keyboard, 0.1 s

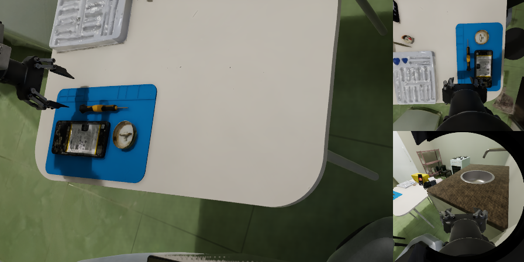R 266 489 102, -21 59 78, 97 3 24, 90. L -806 670 339, 0 100 -1, -16 -1 -99, 65. Camera 708, -55 80 24, 82 57 0

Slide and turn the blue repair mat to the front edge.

L> r19 z25
